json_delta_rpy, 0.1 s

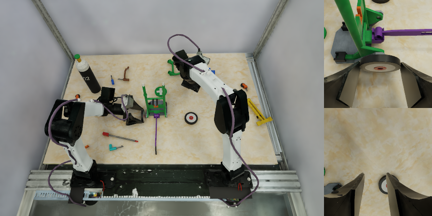R 415 -169 133, 41 -35 -84, -55 -83 8, 37. L 307 97 52, 1 -96 -26, -100 -1 1, 69. Camera -158 -46 946, 49 4 -87, 1 -100 -4

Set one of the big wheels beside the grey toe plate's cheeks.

{"left": {"position": {"x": 0.4, "y": -0.7, "z": -0.3}, "grip": 0.64}}
